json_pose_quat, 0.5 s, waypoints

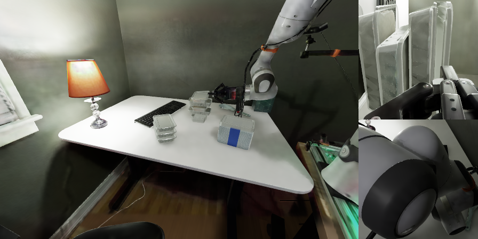R 557 -301 177, 96 24 -11, 11 3 99, 2. Camera 323 506 414, 43 -78 -45, -87 -48 0
{"arm": {"position": [0.557, -0.301, 0.177], "rotation": [0.410, 0.460, 0.587, 0.525], "gripper": 0.002}}

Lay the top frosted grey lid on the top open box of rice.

{"arm": {"position": [0.554, -0.302, 0.178], "gripper": 0.017}}
